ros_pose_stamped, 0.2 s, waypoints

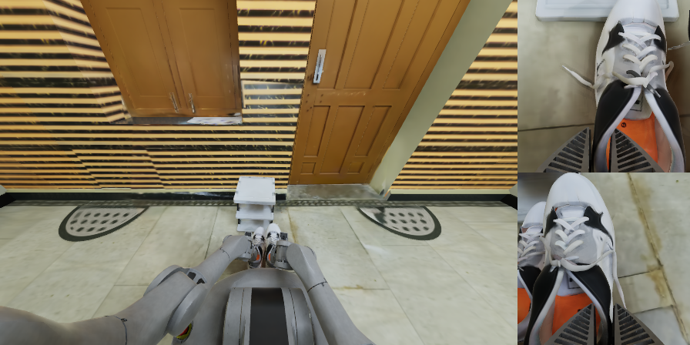R 461 -89 168, 43 -7 -90, -17 -99 -1, 19. L 512 82 75, 37 -2 -93, -6 -100 0, 21. Base. Camera 37 25 985, 84 1 -54, 1 -100 0
right_pose: {position: {x: 0.4606, y: -0.0886, z: 0.1678}, orientation: {x: 0.971, y: -0.081, z: 0.224, w: 0.015}}
right_gripper: {position: 0.0186}
left_pose: {position: {x: 0.5123, y: 0.0820, z: 0.0747}, orientation: {x: 0.982, y: -0.030, z: 0.188, w: 0.005}}
left_gripper: {position: 0.0210}
base: {forward: 0.0000, left: 0.0000, turn_left: 0.000}

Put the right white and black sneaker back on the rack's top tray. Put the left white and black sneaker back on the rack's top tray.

right_pose: {position: {x: 0.4603, y: -0.0887, z: 0.1677}, orientation: {x: 0.971, y: -0.081, z: 0.223, w: 0.016}}
right_gripper: {position: 0.0000}
left_pose: {position: {x: 0.5154, y: 0.0843, z: 0.0827}, orientation: {x: 0.981, y: -0.024, z: 0.193, w: 0.001}}
left_gripper: {position: 0.0000}
base: {forward: 0.0002, left: 0.0000, turn_left: 0.000}
